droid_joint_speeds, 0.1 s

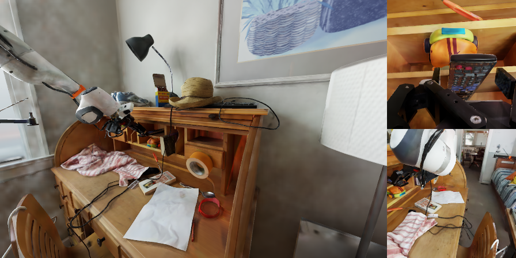R joints 47 26 -31 -116 60 185 -37, 725 118 257, 71 0 -70, 1 100 1, 72. Camera 318 -598 435, 77 61 -19, 62 -79 1

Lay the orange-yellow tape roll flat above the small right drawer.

[0.05, -0.09, -0.02, -0.11, 0.02, 0.05, -0.03, 0.18]
